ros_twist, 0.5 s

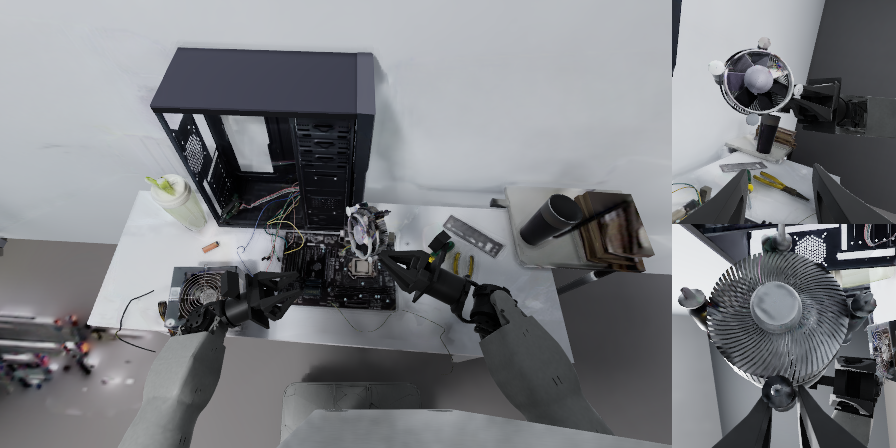R 384 -33 276, 43 90 9, -11 16 -98, 16. L 349 142 218, 31 -89 32, -94 -24 23, 40. Base. Head 0 64. Camera 160 62 864, 45 0 -89, 0 -100 0

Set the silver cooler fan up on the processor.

right_twist: {linear: {x: -0.054, y: 0.035, z: 0.040}, angular: {x: 0.22, y: 0.31, z: -0.21}}
right_gripper: {position: 0.000}
left_twist: {linear: {x: 0.022, y: -0.076, z: 0.012}, angular: {x: -0.05, y: -0.04, z: -0.04}}
left_gripper: {position: 0.040}
cmd_vel: {linear: {x: 0.000, y: 0.000}, angular: {z: 0.000}}
head: {pan: 0.00, tilt: 0.00}
